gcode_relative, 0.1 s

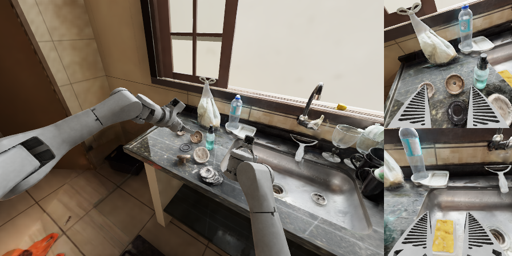R 634 -249 50, 74 -39 -55, -49 -87 -4, 83. L 742 54 143, 65 -42 -63, -67 -70 -23, 95. Base. Camera 51 23 583, 84 0 -55, 0 -100 0

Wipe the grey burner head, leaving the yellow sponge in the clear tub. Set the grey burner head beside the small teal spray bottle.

M2
